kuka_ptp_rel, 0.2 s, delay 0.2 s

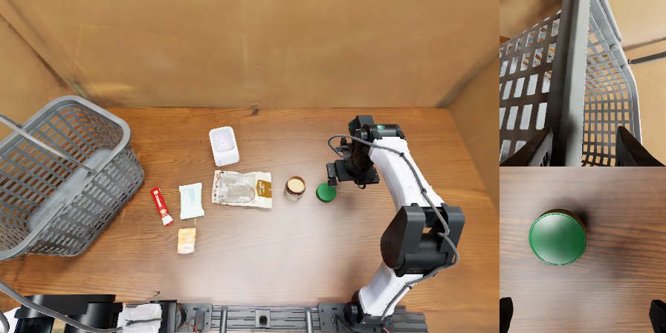R joints -1 111 95 -76 -1 -4, 367 -253 120, -1 0 -100, 2 -100 0, 92. L joints 93 93 81 -36 64 -26, 131 644 290, 88 34 -33, 41 -19 89, 40. Camera 31 38 858, 47 1 -88, 0 -100 -1

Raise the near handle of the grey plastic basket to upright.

R: GRIP(91.8)
L: PTP_REL {A1 -0.82, A2 -0.03, A3 4.22, A4 -3.26, A5 -0.41, A6 -0.94}
L: GRIP(39.9)
